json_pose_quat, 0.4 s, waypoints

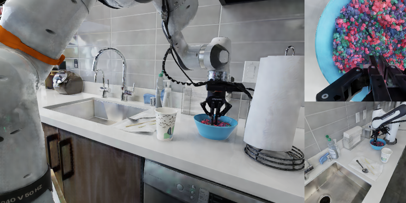R 680 -35 48, -3 -6 -100, -67 74 -2, 11. Camera 6 -419 294, 62 75 -22, 77 -63 3
{"arm": {"position": [0.680, -0.035, 0.048], "rotation": [0.025, 0.360, -0.932, 0.021], "gripper": 0.011}}

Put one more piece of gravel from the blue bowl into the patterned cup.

{"arm": {"position": [0.654, -0.025, 0.131], "rotation": [0.007, 0.206, -0.979, 0.002], "gripper": 0.000}}
